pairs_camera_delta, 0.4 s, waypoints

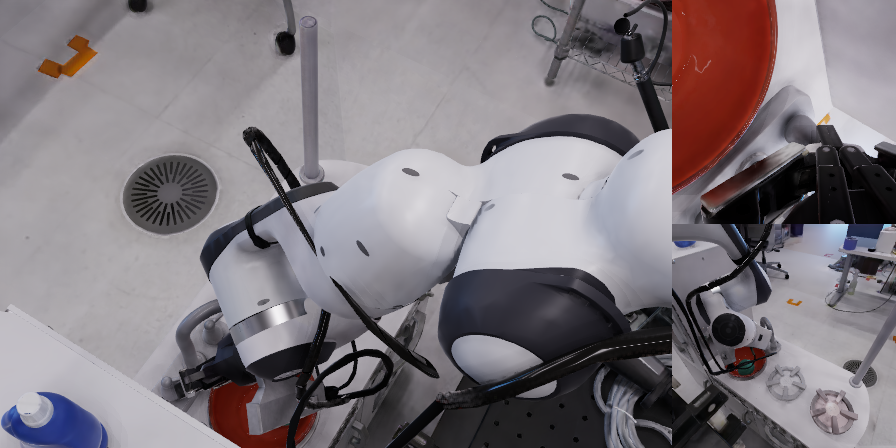R -212 231 1054, -72 45 53, -57 6 -82, 0. Camera 1088, 0 -51 -86

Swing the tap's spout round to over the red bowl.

position x=+16 y=-12 z=-42 rotation rx=-0.4 ry=+0.8 rz=-0.1
